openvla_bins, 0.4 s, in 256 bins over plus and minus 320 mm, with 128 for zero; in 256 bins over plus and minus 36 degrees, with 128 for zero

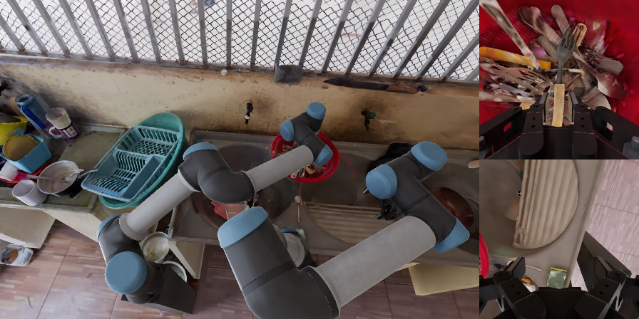R 456 154 849, -6 58 81, 15 81 -56, 85. L 317 -40 1223, 4 55 84, 18 -83 53, 26. Camera 1072, 2 -56 -83

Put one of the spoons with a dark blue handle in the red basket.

128 128 128 128 128 128 255 128 128 128 128 128 128 79
